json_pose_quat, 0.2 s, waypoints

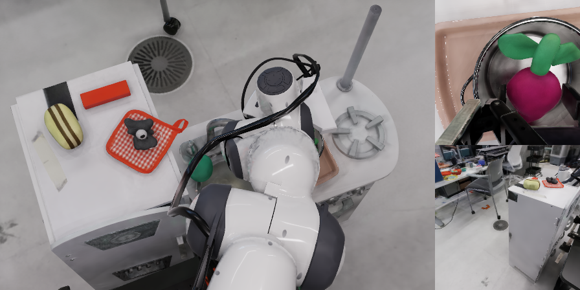R 554 -419 -316, -7 -20 -98, -100 6 6, 64. Camera 96 -65 1054, 35 -13 -93, -34 -94 0
{"arm": {"position": [0.554, -0.419, -0.316], "rotation": [0.095, 0.685, -0.721, 0.048], "gripper": 0.064}}

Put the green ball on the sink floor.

{"arm": {"position": [0.557, -0.426, -0.242], "rotation": [0.094, 0.685, -0.721, 0.046], "gripper": 0.069}}
